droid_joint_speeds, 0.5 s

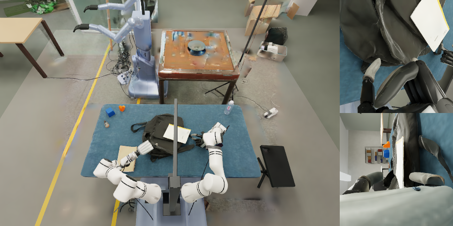R joints 86 -84 -54 -45 -129 57 245, 461 -191 91, 49 85 -20, -7 -19 -98, 44, tips 5 94 128, -4 134 139, -16 83 83, -30 82 72, -46 85 63. L joints -33 -93 2 -57 117 88 20, 367 136 122, 22 -57 -79, 29 -74 61, 62, tips 23 81 134, 36 135 144, 36 81 84, 45 81 67, 59 83 57. Camera -191 20 1399, 57 -2 -82, -2 -100 0

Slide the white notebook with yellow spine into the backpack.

[0.00, -0.27, -0.03, 0.37, 0.00, 0.02, 0.31, 0.59, 0.000, 0.000, 0.000, 0.000, 0.000, 0.000, 0.000, 0.000, 0.000, 0.000, 0.000, 0.000, 0.000, 0.000, 0.000, -0.07, -0.34, -0.04, 0.51, -0.06, 0.00, -0.16, 0.41, 0.000, 0.000, 0.000, 0.000, 0.000, 0.000, 0.000, 0.000, 0.000, 0.000, 0.000, 0.000, 0.000, 0.000, 0.000]
